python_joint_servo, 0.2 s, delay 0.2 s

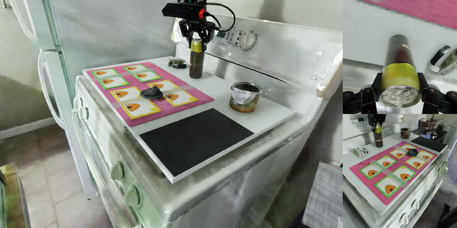R joints 11 33 1 -70 -2 123 0, 790 160 176, 31 7 -95, -21 98 0, 57. Camera 242 -375 348, 53 66 -54, 79 -61 4
arm.servo_j([0.184, 0.579, 0.025, -1.228, -0.028, 2.148, -0.001])
arm.gripper.move(0.057)

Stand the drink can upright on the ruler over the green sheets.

arm.servo_j([0.189, 0.570, 0.020, -1.262, -0.030, 2.193, 0.012])
arm.gripper.move(0.017)
